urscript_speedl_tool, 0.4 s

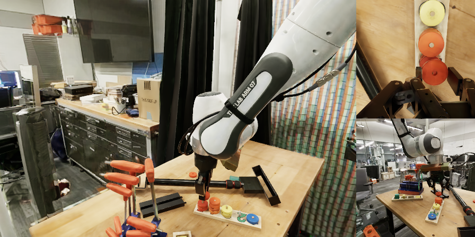R 85 421 585, 1 100 9, -38 9 -92, 36. Camera 497, 0 26 96, 100 1 0

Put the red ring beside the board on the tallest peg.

speedl(in_tool([-0.001, -0.001, 0.000, 0.00, 0.00, 0.00]), a=5)
rq_move(255)
